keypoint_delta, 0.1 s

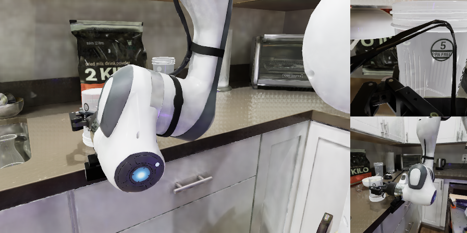R -195 177 601, -43 0 90, -90 0 -43, 78. Camera 268, 0 31 95, 100 0 0

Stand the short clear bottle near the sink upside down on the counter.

R499501501464500482536500516
